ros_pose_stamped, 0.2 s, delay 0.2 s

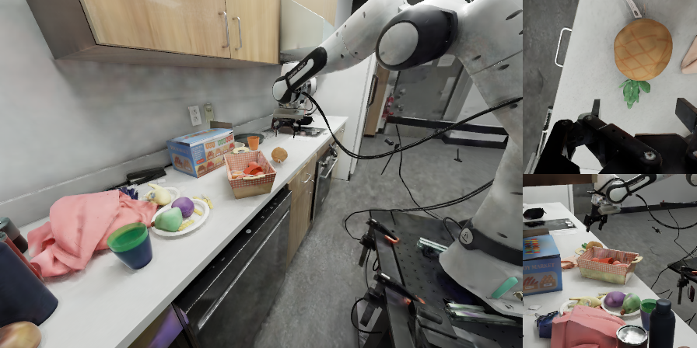R 632 -448 133, 13 -20 -97, 97 23 8, 88. Camera 375 467 399, 36 -81 -46, -92 -39 -4
pose: {position: {x: 0.6317, y: -0.4476, z: 0.1328}, orientation: {x: 0.621, y: 0.774, z: -0.039, w: 0.113}}
gripper: {position: 0.0876}

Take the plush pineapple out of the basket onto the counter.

finished: true
